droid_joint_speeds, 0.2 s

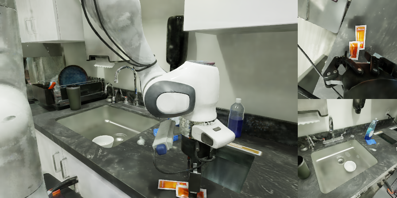R joints -19 3 -27 -149 5 152 17, 302 -321 27, 1 1 -100, 93 37 1, 72. Camera -107 -454 405, 79 54 -28, 56 -83 -1

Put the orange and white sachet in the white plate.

[-0.03, 0.11, 0.05, 0.06, 0.12, -0.02, -0.09, 0.19]
